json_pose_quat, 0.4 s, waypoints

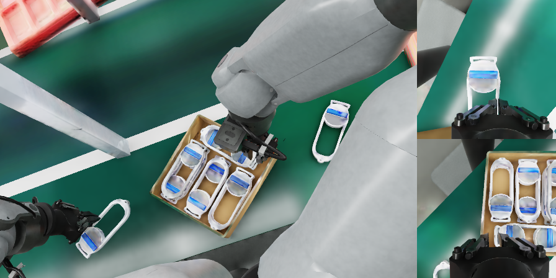R 263 -214 94, -12 11 -99, 70 71 0, 19. L 254 168 96, 8 -15 -99, 87 49 0, 5. Camera 70 -241 865, 33 14 -93, -28 -93 -23
{"right": {"position": [0.263, -0.214, 0.094], "rotation": [0.077, -0.379, -0.922, -0.030], "gripper": 0.019}, "left": {"position": [0.254, 0.168, 0.096], "rotation": [0.074, 0.503, 0.860, -0.043], "gripper": 0.005}}

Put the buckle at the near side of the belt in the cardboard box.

{"right": {"position": [0.289, -0.276, 0.094], "rotation": [0.076, -0.376, -0.923, -0.033], "gripper": 0.020}, "left": {"position": [0.245, 0.103, 0.097], "rotation": [0.075, 0.484, 0.871, -0.043], "gripper": 0.000}}
